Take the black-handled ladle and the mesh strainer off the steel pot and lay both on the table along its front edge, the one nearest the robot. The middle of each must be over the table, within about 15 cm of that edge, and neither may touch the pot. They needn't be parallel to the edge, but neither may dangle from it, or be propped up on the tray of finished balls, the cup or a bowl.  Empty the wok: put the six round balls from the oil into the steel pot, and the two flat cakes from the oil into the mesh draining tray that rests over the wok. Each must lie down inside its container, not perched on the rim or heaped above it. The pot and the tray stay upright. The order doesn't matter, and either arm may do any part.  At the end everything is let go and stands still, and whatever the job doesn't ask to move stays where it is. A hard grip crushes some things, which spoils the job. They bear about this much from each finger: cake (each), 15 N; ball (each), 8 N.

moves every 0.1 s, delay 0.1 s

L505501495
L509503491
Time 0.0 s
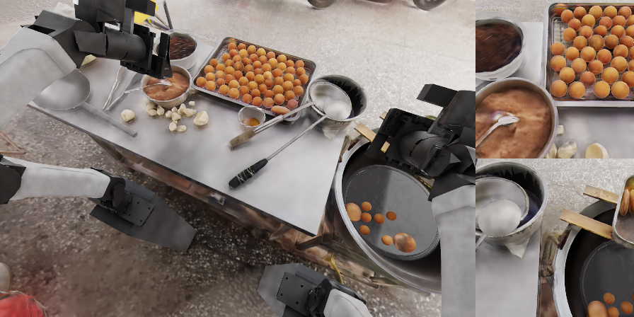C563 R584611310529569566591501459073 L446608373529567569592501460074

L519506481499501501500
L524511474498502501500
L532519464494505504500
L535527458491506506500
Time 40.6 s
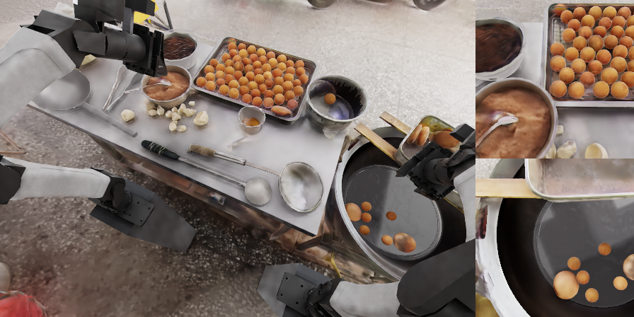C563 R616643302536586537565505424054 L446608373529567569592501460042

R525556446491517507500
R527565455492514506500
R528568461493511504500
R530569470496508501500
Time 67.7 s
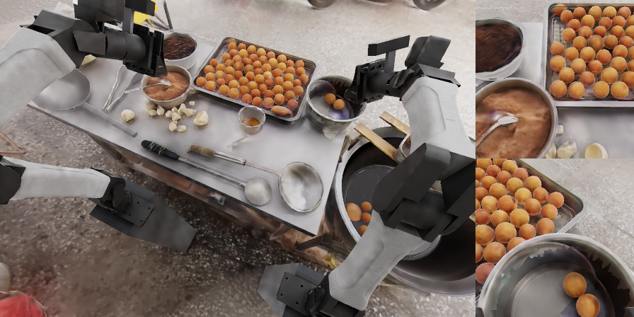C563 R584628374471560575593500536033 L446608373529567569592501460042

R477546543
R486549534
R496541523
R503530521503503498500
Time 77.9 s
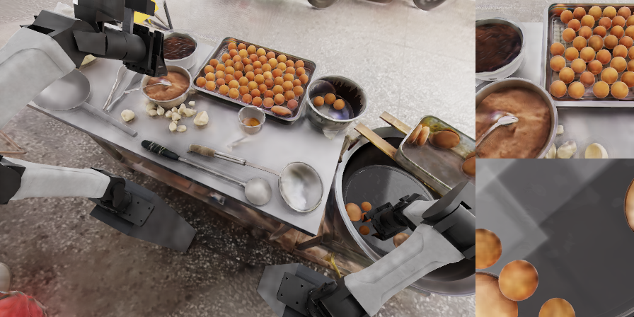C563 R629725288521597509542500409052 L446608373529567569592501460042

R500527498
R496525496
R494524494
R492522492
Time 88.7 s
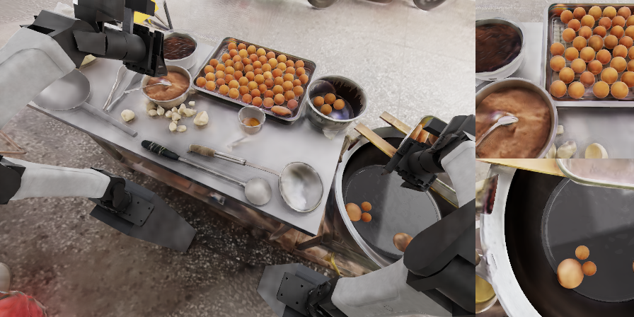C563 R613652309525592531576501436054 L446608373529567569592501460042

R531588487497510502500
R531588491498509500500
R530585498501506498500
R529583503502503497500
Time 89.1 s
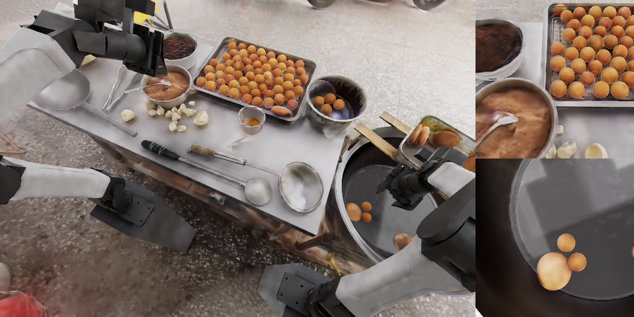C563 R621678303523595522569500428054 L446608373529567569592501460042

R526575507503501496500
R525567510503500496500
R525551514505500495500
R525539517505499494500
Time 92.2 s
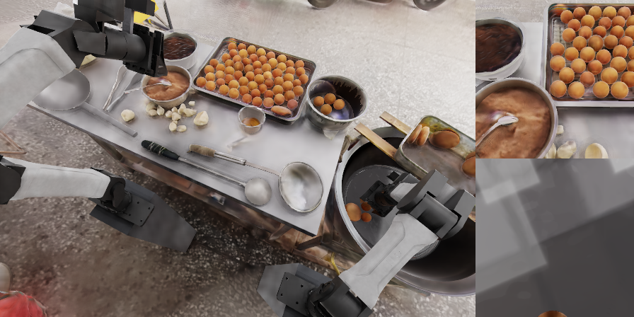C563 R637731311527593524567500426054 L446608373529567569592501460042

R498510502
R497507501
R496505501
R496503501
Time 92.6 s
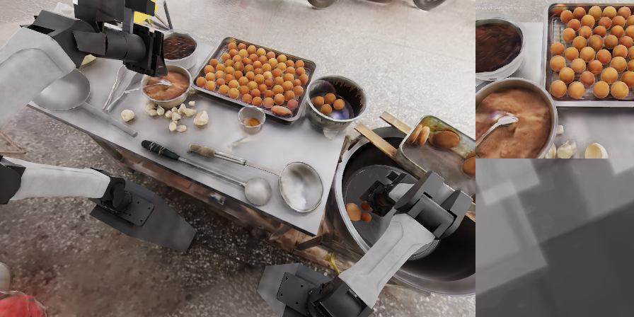C563 R638734312527593524567500426054 L446608373529567569592501460042

R496502501
R496502501
R496503500
R496503500
R496502499
R497501499
R497501499
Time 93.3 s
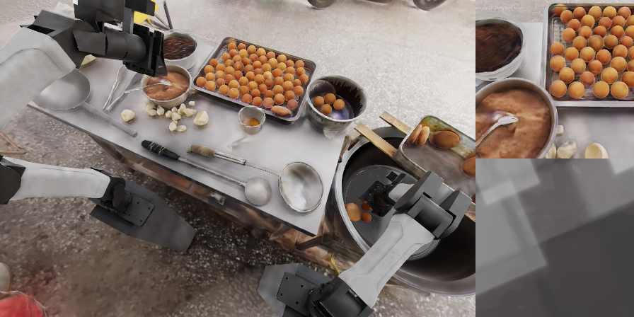C563 R638734312527593524567500426054 L446608373529567569592501460042

R498500499
R498500499
hold
R499500500500499500478
R499500500500499500478
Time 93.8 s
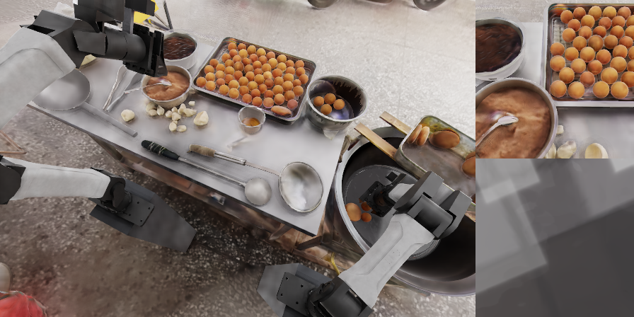C563 R638734312527594524567500426049 L446608373529567569592501460042

R499500500500499500489
hold
hold
hold
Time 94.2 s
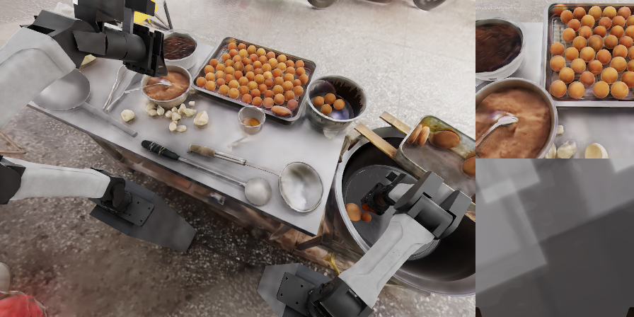C563 R638734312527594524567500426035 L446608373529567569592501460042

R499491499
R498481499501500499500
R493467494
R490454492
R495439498503500497500
R499430503505500495500
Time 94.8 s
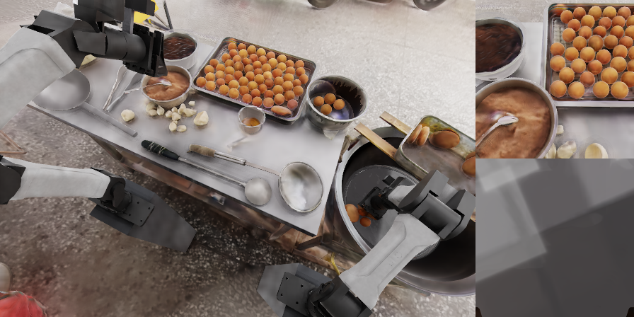C563 R631730305522595520567499426035 L446608373529567569592501460042

R497425504505499494500
R491426501504499495500
R485423499504498496500
R480420498504498497500
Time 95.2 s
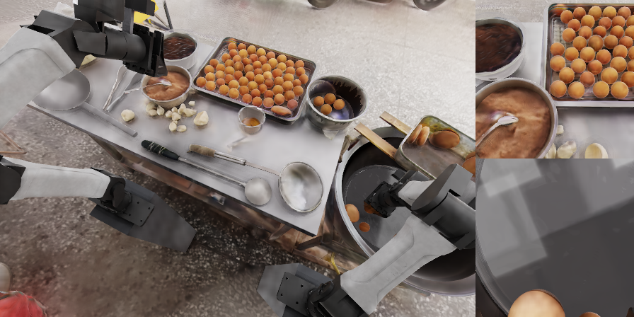C563 R627710304525594523568499427035 L446608373529567569592501460042

R477415500505496497500
R476411504506495496500
R474410508507494495500
R470412510507493495500
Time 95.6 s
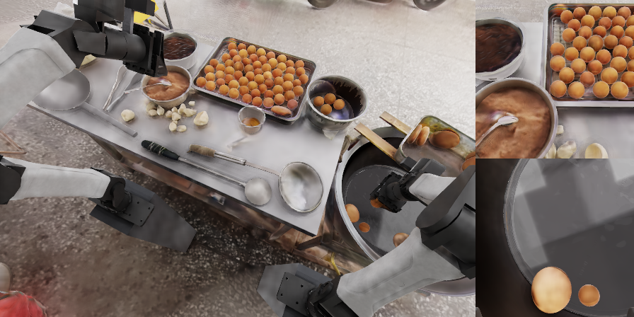C563 R620685305528592528572500431035 L446608373529567569592501460042

R467416513507492496500
R464419514507491497500
R464423520506491497500
R466422527507491497500
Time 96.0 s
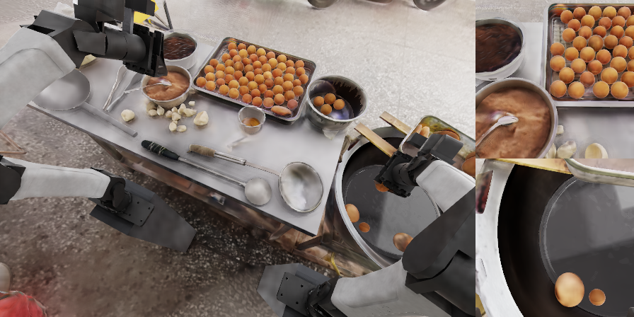C563 R610659311530587538579500439035 L446608373529567569592501460042

R469421539508491496500
R470423543509492495500
R471431549508493496500
R472439553507495496500
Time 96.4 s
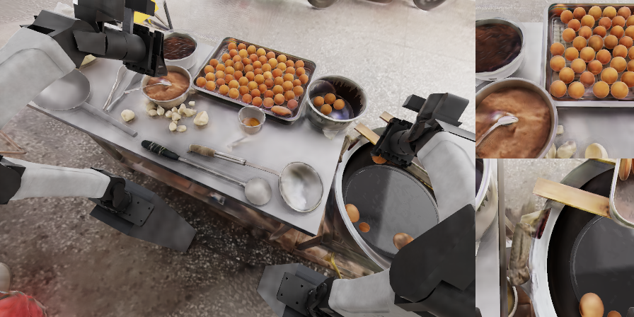C563 R599637326528582550587501450035 L446608373529567569592501460042

R476456560505496497500
R479475564502497497500
R483499565499499499500
R487512566498501499500
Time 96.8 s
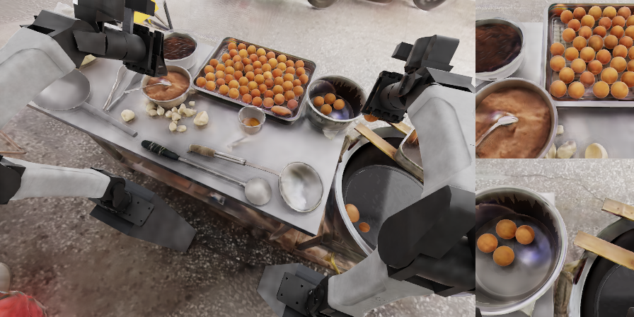C563 R590621349526575560591501459035 L446608373529567569592501460042

R494525560
R498533554499503499500
R503539542499504499500
R506541535500504499500
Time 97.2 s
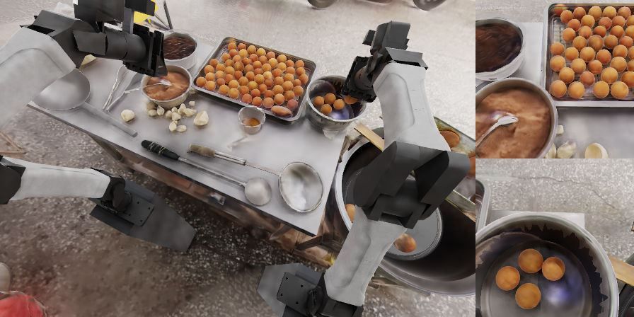C563 R586632371525576560592500461035 L446608373529567569592501460042

R507536526501503499500
R507529523503503499500
R507517521505502499500
R507508522507502498500
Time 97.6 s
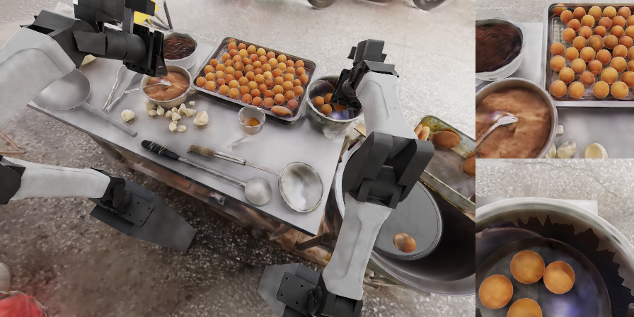C563 R587648377525580555592498460035 L446608373529567569592501460042

R507502520507502498500
R507500518507502498500
R506496514506502499500
R505495511506502499500
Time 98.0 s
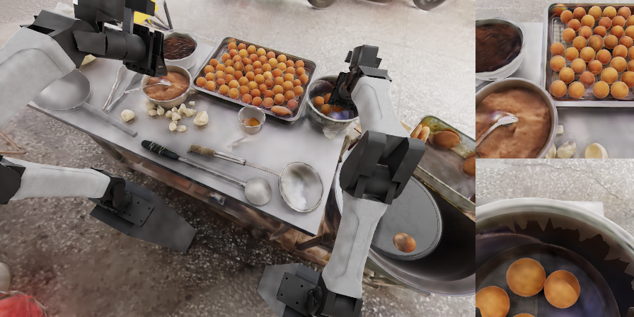C563 R587653380526579556592498460035 L446608373529567569592501460042

R505493510505502499500
R504492509505502499500
R504493507504502499500
R504493507504502499500
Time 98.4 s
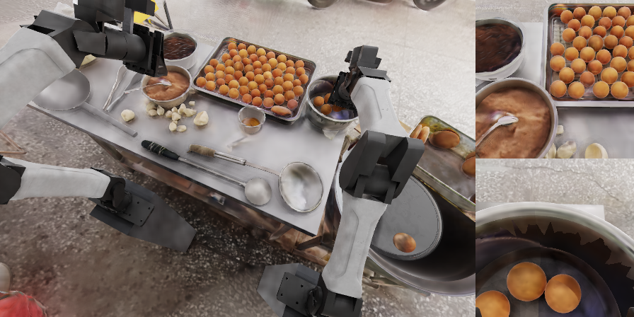C563 R587653381526578557591499460035 L446608373529567569592501460042

R504494506503501499500
R503495505503501499500
R502497503
hold
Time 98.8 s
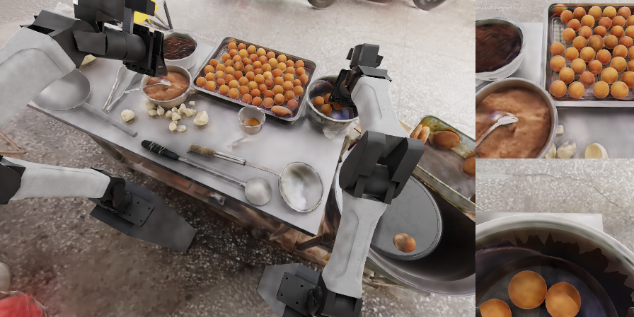C563 R588651382527576559591499459035 L446608373529567569592501460042

R501501499
R500502497
R500502497
R500502497
R500502497
R499502498
R499502498
R499502498
R500502498
hold
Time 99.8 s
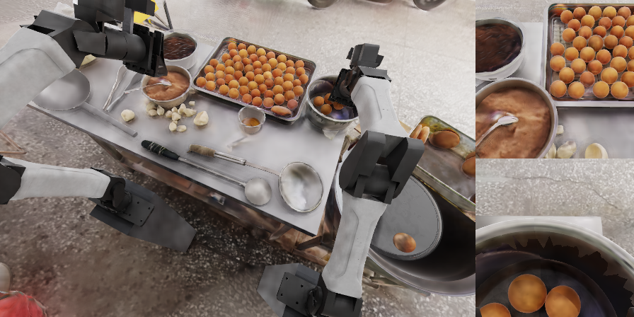C563 R588651383528576559591499458035 L446608373529567569592501460042

hold
hold
R499499500500500500508
R499499499500500500508
R500499500500500500506
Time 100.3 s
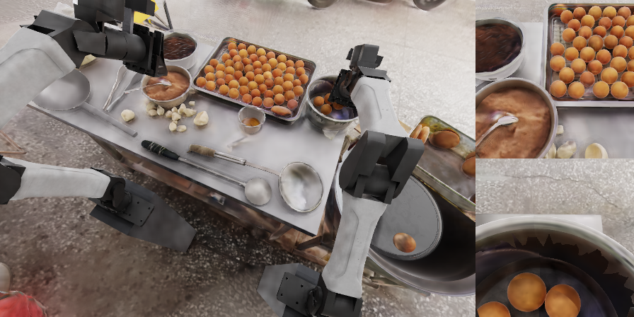C563 R588651383528576559591499458039 L446608373529567569592501460042

hold
hold
hold
R499487498
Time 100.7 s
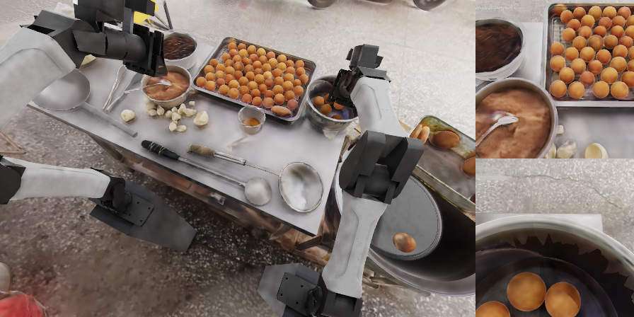C563 R588652382528576559591499458042 L446608373529567569592501460042

R499477497
R499463492
R500450490503500499500
R501444480503500499500
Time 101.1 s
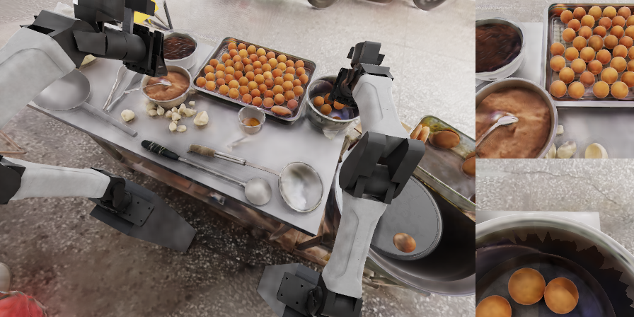C563 R588649381527577557591499458042 L446608373529567569592501460042

R502435473503500499500
R506435464503499499500
R511442457
R518460444499499501500
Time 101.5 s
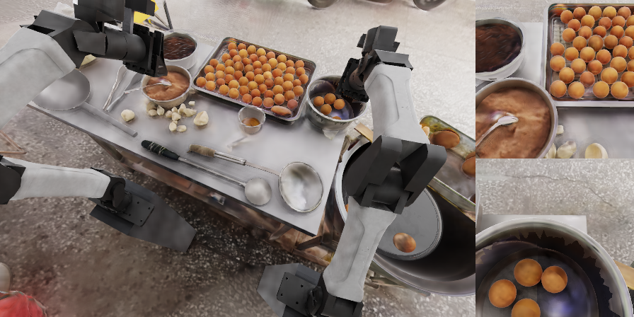C563 R588634373528576558591499458042 L446608373529567569592501460042

R523474437497498502500
R526489431495496503500
R527499428493494503500
R527509430493492503500
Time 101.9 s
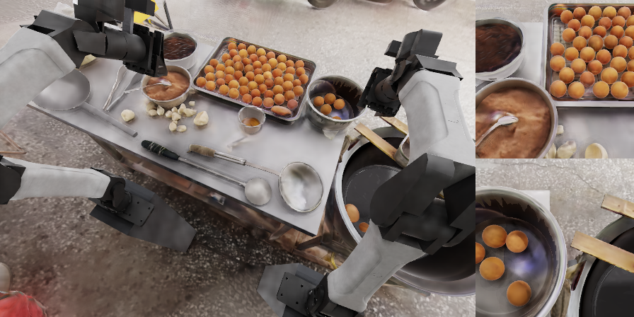C563 R596628351527581552590498456042 L446608373529567569592501460042

R527515433493490504500
R526525437492489504513
R527531441492488504513
R526538445492488504507
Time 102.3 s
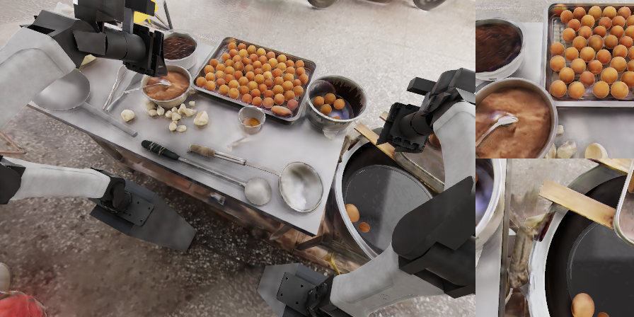C563 R606637326520589541591498459053 L446608373529567569592501460042

R526541449493488504500
R526544454494488503500
R528549459494488502500
R528558463494488501500
